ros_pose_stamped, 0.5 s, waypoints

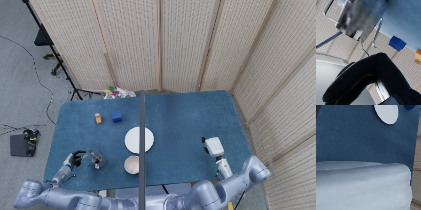R 328 -321 211, 34 48 -81, 84 24 50, 24, tips -13 100 106, -31 123 131, -29 79 78, -42 81 65, -57 77 56. L 354 413 108, 59 -81 -5, 66 52 -54, 35, tips 12 90 117, 30 122 143, 31 72 91, 42 74 73, 59 72 66. Camera -94 -32 1301, 55 -2 -83, -6 -100 -1
right_pose: {position: {x: 0.3280, y: -0.3215, z: 0.2110}, orientation: {x: 0.535, y: 0.786, z: 0.310, w: 0.008}}
right_gripper: {position: 0.0235}
right_thumb: {thumb_x: -0.0131, thumb_y: 0.1004, thumb_z: 0.1056}
right_index: {index_x: -0.0310, index_y: 0.1229, index_z: 0.1309}
right_middle: {middle_x: -0.0291, middle_y: 0.0787, middle_z: 0.0779}
right_ring: {ring_x: -0.0424, ring_y: 0.0812, ring_z: 0.0652}
right_little: {little_x: -0.0567, little_y: 0.0769, little_z: 0.0564}
left_pose: {position: {x: 0.3535, y: 0.4132, z: 0.1077}, orientation: {x: 0.132, y: 0.712, z: -0.473, w: 0.501}}
left_gripper: {position: 0.0353}
left_thumb: {thumb_x: 0.0121, thumb_y: 0.0901, thumb_z: 0.1165}
left_index: {index_x: 0.0302, index_y: 0.1216, index_z: 0.1432}
left_middle: {middle_x: 0.0312, middle_y: 0.0719, middle_z: 0.0910}
left_ring: {ring_x: 0.0420, ring_y: 0.0737, ring_z: 0.0726}
left_little: {little_x: 0.0589, little_y: 0.0724, little_z: 0.0655}

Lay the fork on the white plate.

right_pose: {position: {x: 0.3312, y: -0.3755, z: 0.2244}, orientation: {x: 0.566, y: 0.754, z: 0.334, w: 0.026}}
right_gripper: {position: 0.0300}
right_thumb: {thumb_x: -0.0128, thumb_y: 0.1007, thumb_z: 0.1048}
left_pose: {position: {x: 0.3540, y: 0.4107, z: 0.1082}, orientation: {x: 0.122, y: 0.709, z: -0.481, w: 0.501}}
left_gripper: {position: 0.0335}
left_thumb: {thumb_x: 0.0121, thumb_y: 0.0901, thumb_z: 0.1166}
left_index: {index_x: 0.0302, index_y: 0.1217, index_z: 0.1432}
